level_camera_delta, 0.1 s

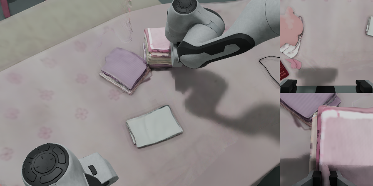R 128 883 750, 0 97 26, -3 -26 97, 9. L -139 711 149, -1 100 2, 83 0 55, 78. Camera 1019, 0 85 52, 100 0 0

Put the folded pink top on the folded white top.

R501452516499500499491
